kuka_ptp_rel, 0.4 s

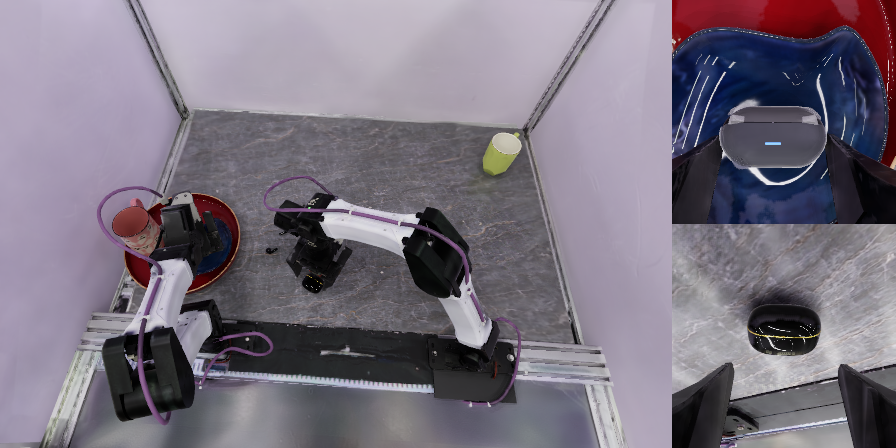R joints 62 123 100 -67 1 89, 153 79 52, 0 0 -100, -43 -90 0, 72. L joints 15 49 20 -18 -6 -7, 222 377 52, 63 27 -73, 40 -92 1, 68. Camera -191 6 919, 50 3 -87, 7 -100 1

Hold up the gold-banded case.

R: GRIP(72.2)
L: PTP_REL {A1 0.03, A2 0.41, A3 -1.08, A4 1.50, A5 0.02, A6 0.03}
L: GRIP(27.5)
